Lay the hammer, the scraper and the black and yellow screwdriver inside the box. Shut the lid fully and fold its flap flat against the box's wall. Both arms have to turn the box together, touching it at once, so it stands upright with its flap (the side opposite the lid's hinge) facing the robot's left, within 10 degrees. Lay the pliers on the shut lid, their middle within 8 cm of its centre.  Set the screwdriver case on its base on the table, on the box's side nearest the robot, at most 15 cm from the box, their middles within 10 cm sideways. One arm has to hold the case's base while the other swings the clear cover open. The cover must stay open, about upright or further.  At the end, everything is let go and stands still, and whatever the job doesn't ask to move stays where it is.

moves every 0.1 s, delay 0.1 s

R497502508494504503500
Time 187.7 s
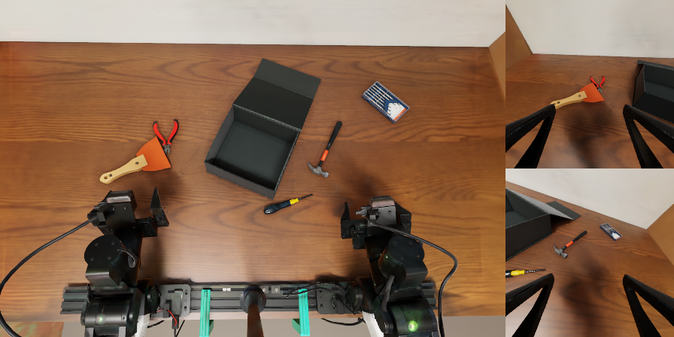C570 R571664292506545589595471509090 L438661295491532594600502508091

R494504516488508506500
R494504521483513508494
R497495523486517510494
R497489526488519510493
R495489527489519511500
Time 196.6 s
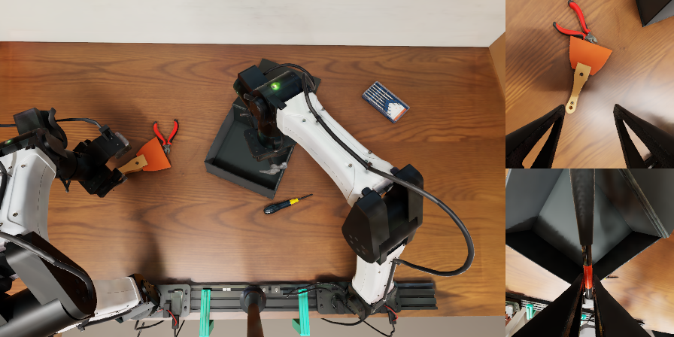C570 R512669322499600498592501539009 L421673311522595520569499427064

R494550497499494497492 L480510517491522513500
R500556491497496496492 L486517511496514509500
R501557490497497495492 L491522509499508506500
R502550489497498495492 L495519506501505503500
R502544490497498496492 L501519499499503500500
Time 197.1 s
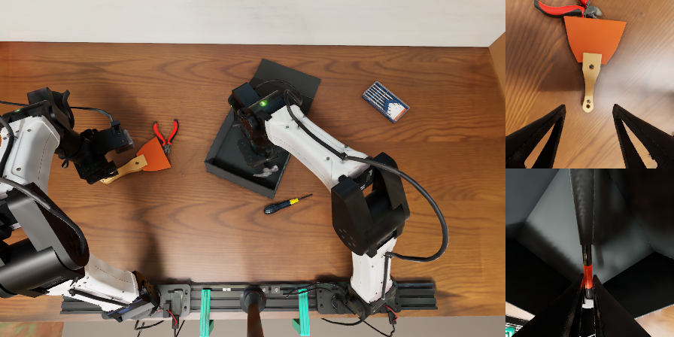C570 R509685324498600500590502544009 L415679316512599507553499415063

R502534490498498496492 L503513497498503499500
R501527491498498496492 L502508499
R501519491498498497492 L502506500
R501515492499498497492 L502505500
R501514491498498497522 L502504500
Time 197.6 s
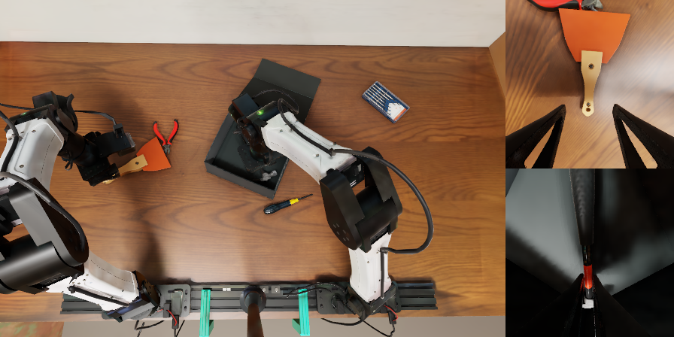C570 R509693323499600500590501544009 L415682316512599506552498414063

R501513491498498497522 L502504500
R501512492499498497515 L502504500
R501512491499498497500 L502503500
R501511492498499497500 L501502500
R501508495
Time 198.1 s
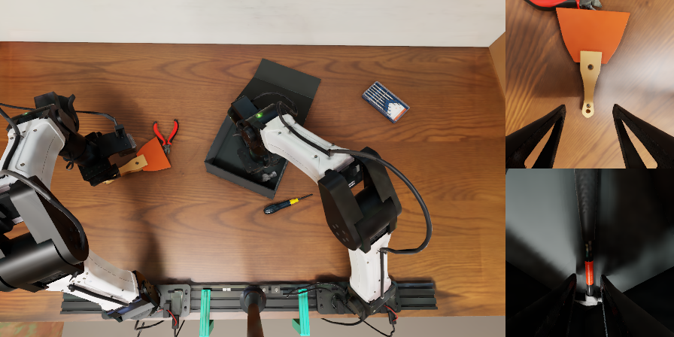C570 R509694322500600499589501545030 L415683316513599505550498414063

R501505498
R501504498
R502494498
R502483498
R500463500
R497443505
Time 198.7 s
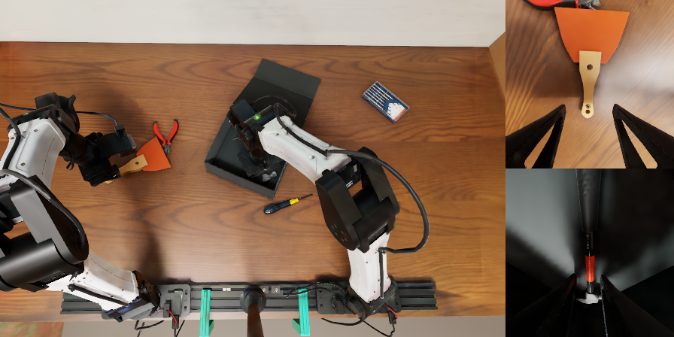C570 R511695319504600495589499546030 L415683316513599505550498413063

R492433511506500504500
R492432511508500506500
R496440506509495508500
R498448501509489509500
R505457491509476512500
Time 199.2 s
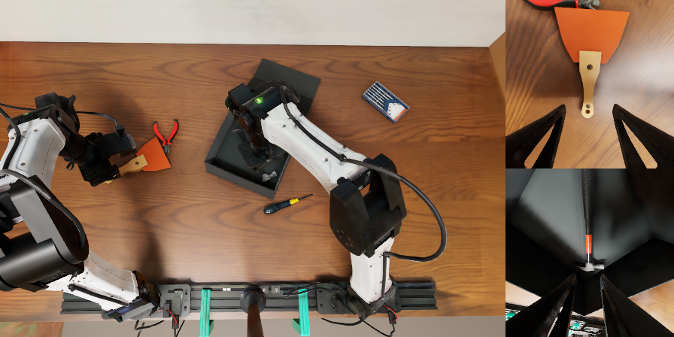C570 R511679319504600495588499548030 L415683316513599505550498413063

R513464481509464514500
R517470474508455516505
R518473472508449517505
R517477474508449517500
R514481475508449517500
